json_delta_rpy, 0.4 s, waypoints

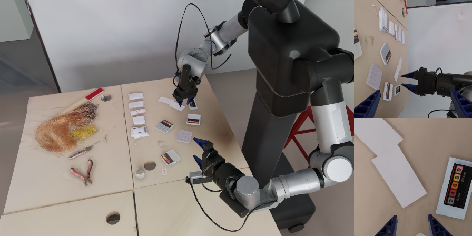R 306 -239 47, 8 -28 -96, -98 -21 -2, 38. L 356 153 174, 43 -89 -16, 0 -18 98, 85. Camera 562 807 1014, -15 -70 -70, -98 21 0

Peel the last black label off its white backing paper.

{"right": {"position": {"x": -54.2, "y": -43.3, "z": -7.3}, "rotation": {"roll": 4.4, "pitch": 2.4, "yaw": -13.8}, "grip": 0.36}, "left": {"position": {"x": 1.0, "y": 0.4, "z": 0.4}, "rotation": {"roll": -0.3, "pitch": 0.1, "yaw": -0.2}, "grip": 0.83}}
